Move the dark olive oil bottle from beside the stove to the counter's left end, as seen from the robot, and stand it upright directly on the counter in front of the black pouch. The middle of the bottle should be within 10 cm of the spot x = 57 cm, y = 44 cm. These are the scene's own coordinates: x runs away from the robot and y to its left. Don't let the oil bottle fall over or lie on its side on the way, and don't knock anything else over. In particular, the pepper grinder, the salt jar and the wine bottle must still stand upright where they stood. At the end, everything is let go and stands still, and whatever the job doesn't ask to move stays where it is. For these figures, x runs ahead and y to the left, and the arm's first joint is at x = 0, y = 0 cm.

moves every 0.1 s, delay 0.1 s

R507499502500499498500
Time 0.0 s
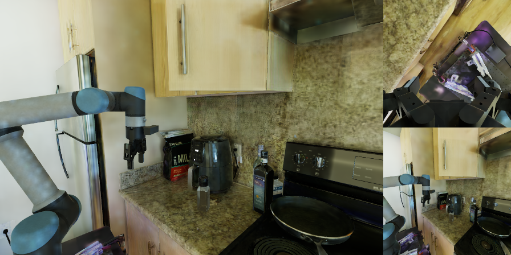C508 R444562431495600500483499401085

R515499504500499496500
R530498509500497492500
R540497512501496490500
R554496516501494486500
R562495518501494484500
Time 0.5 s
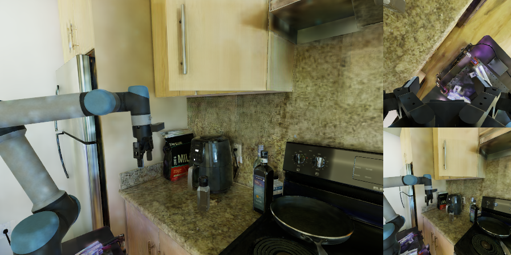C508 R456561434505600501487501401085

R568495520501494482500
R570495520501493482500
R570496520501493482500
R570496521501493482500
R569496521501493482500
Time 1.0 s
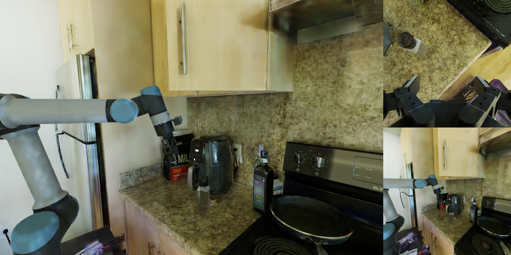C508 R487559443533594504498505400085

R570496521501493482500
R570497521500493482500
R570497521501493482500
R570498521501493482500
R570498521501493482500
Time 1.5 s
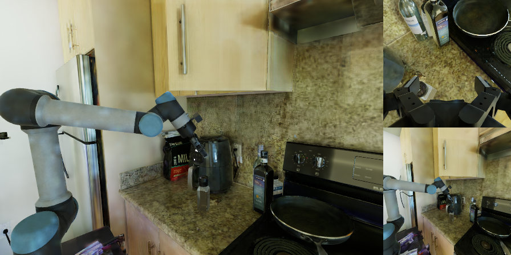C508 R518556452558581511510506401085

R570500521501494482500
R569500521501493482500
R568501521501493482500
R566502519500494483500
R556505516500495486500
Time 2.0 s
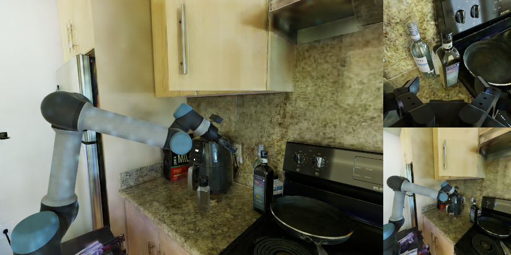C508 R549555461577561519521503402085

R548506513500496488500
R533506510500496492500
R526506507500497494500
R512505503
R506504501
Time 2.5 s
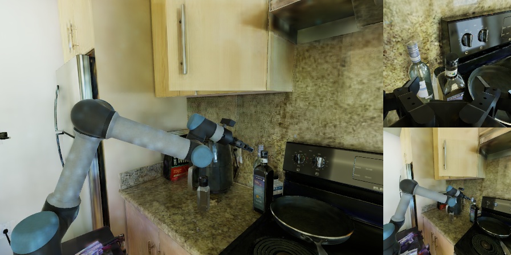C508 R567556467585548524527500404085

R500503500
R500503500
R500503500
R500503500
R500503500
R500503500
R500502500
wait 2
R506505500
R511508499
R523515501
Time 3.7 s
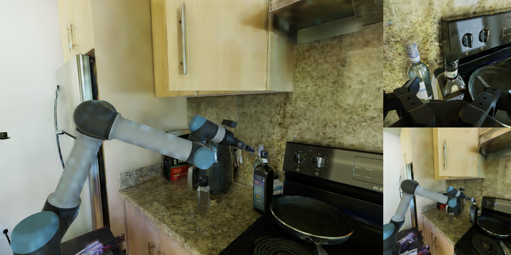C508 R569557467585548524528500404085

R530517502
R535519504
R533517504
R529514505
R525512505
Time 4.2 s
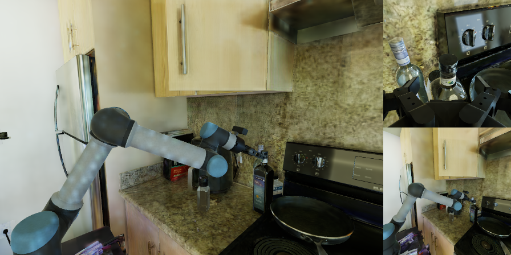C508 R581566468584548524528500404085

R518508504501500499460
R515506503501500499460
R508501502500500499460
R505499501500501500460
R501498500500501500460
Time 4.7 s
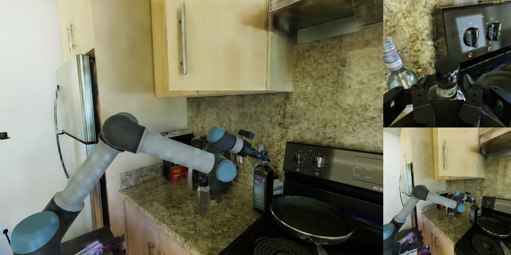C508 R588570470585547524528500404048

R501497500501500500460
R500497501500500500467
R500497501500500500472
R500498501500500499472
R500498500500500499472
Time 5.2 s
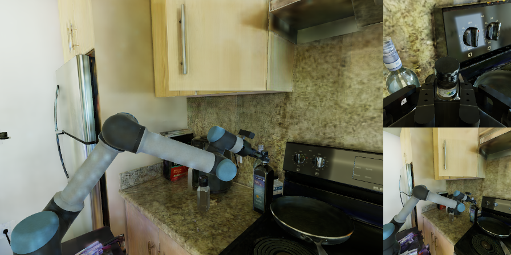C508 R588570470585548524527500404028

R500498500
hold
R500498500
R500498500
R499491500
R499485500
R495476497
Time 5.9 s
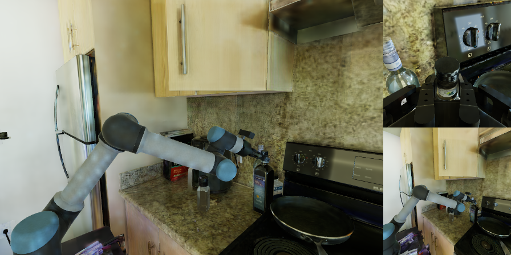C508 R588569470585548524527500404028

R492470495
R488472493
R488479492
R492488494
R496492496
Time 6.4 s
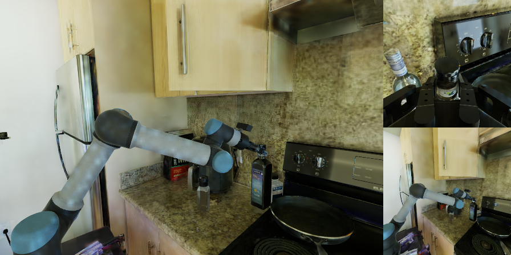C508 R585561468585548524527500404028

R499495499
R499496499
R499495499
R499495499
R499496499
hold
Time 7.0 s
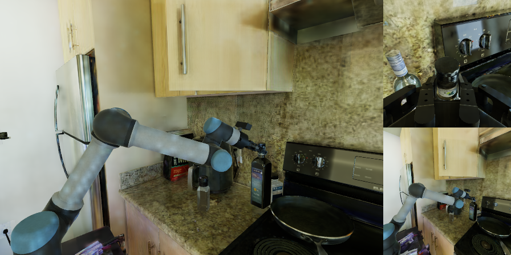C508 R584559467585547524527500404028

hold
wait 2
R494500496500499500490
R489500493
R477500486500497500490
R470500482500497500490
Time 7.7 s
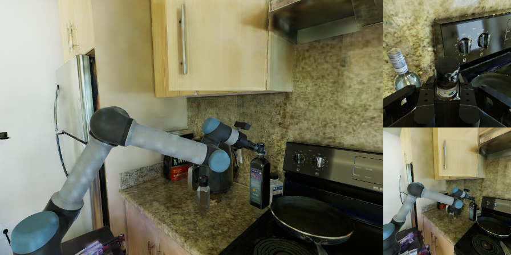C508 R581559465585547525528500404028

R457500475500495500490
R450499472500495500490
R441500468500494500490
R437499468500494500490
R433500470500494500490
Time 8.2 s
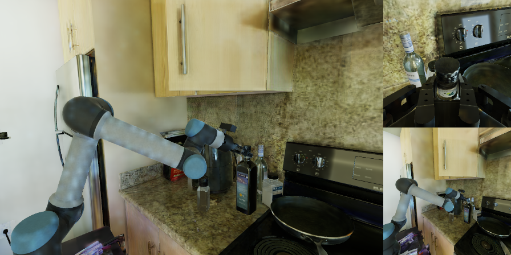C508 R560559454582547531535500406028

R432499472500494500490
R431500476500494500490
R430500479500493500490
R429501487501493500490
R428501492501493500490
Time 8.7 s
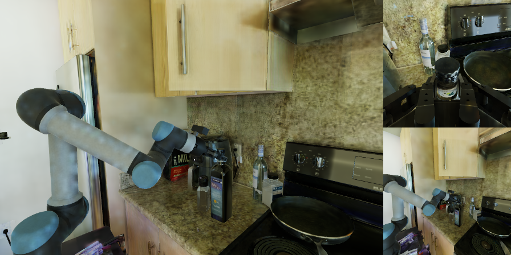C508 R529559442579547539545500410028

R428501504500494500490
R429501511500494500490
R432502525500494501490
R435503533500493501490
R441503545500493501490
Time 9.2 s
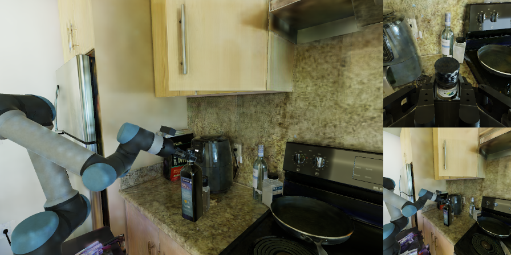C508 R497558446575547547553500415028

R445503550500493501490
R451503557500493501490
R455503559500493501490
R460503563500494501490
R463502565500494501490
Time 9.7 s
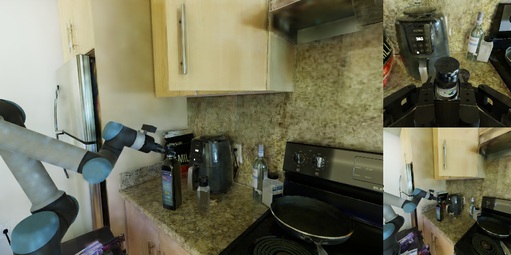C508 R474559469570547554562499421028

R466502568500494501490
R469502568500493501490
R471502570500493501490
R473501570500493500490
R474501572500494500490
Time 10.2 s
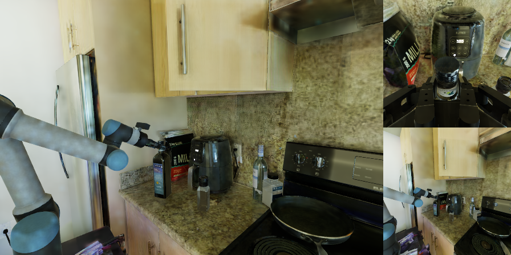C508 R459559499564547561569500428029

R475502572500494500490
R475502573500494501490
R476503572500493501490
R478504568500494501490
R480507565500494500490
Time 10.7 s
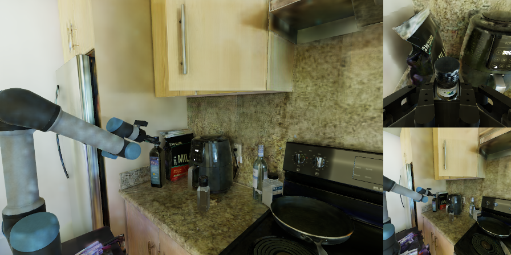C508 R448559530557547567576500435029

R483510556500495500490
R486512549499495500490
R489514538499497501490
R491514533499497501490
R494516523
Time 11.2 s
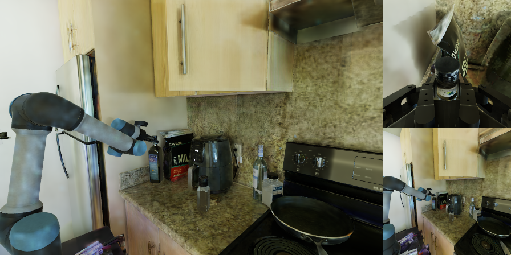C508 R441562552552547571581500441029

R496516517
R498516509
R499514506
R499513503
R499513503
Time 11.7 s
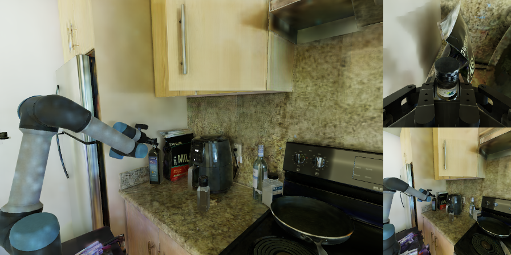C508 R439567557551547572581500442029

R499511502
R500508502
R499506501
R499506501
R499506501
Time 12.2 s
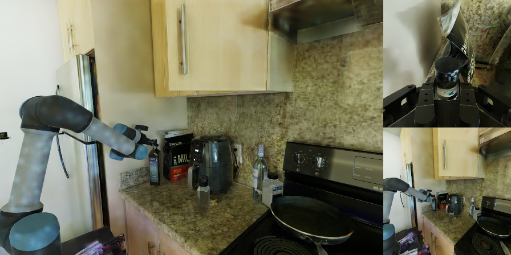C508 R439569557551547572581500442029

R500504501
R500503501
R500503501
R500503501500500500540
R500503501500500500540
R500503500500500500540
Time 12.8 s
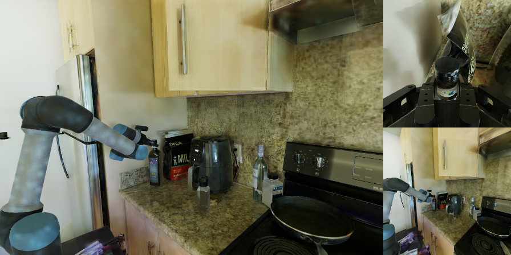C508 R439569557551547572581500442033

R500503500499500500540
R497499496499500500534
R495496493500500500521
R490490486500500500508
R487487482
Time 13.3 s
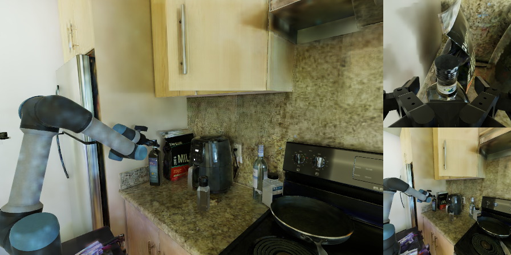C508 R438569556551547572581500442085

R481482474
R479479470
R478478469
R480479471
R484484478
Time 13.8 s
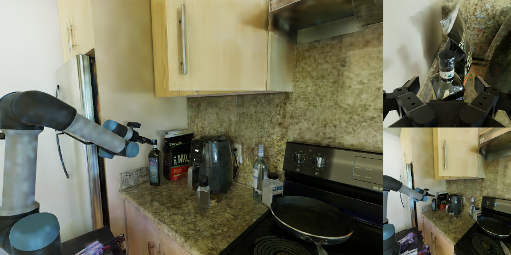C508 R430562545551548571581500442085

R488487483
R494493491
R497496495
R499498498
R499498499
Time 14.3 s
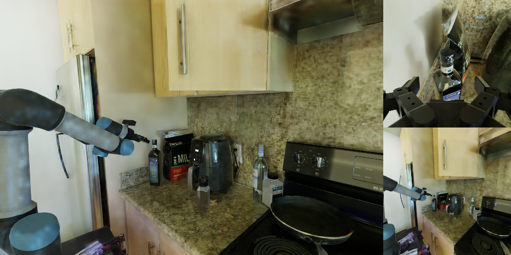C508 R427559540551548571581500442085

R499498499
hold
hold
hold
hold
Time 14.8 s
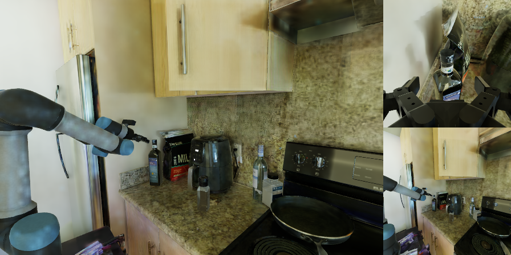C508 R426558539551547572581500442085

hold
hold
hold
hold
hold
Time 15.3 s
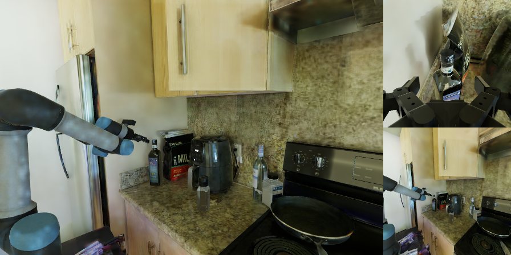C508 R426558539551547572581500442085

done
